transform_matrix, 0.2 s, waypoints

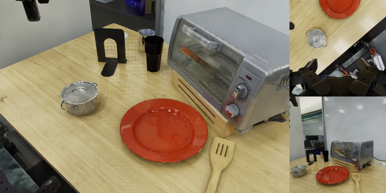R 337 1 380, 3 1 -100, -67 -74 -2, 85. Camera 101 -488 559, 58 51 -63, 66 -75 0
matrix: 0.741 -0.671 0.025 0.337 -0.671 -0.741 0.009 0.001 0.012 -0.024 -1.000 0.380; gripper: 0.085

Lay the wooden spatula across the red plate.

matrix: 0.756 -0.654 0.025 0.344 -0.654 -0.756 0.010 -0.006 0.013 -0.024 -1.000 0.378
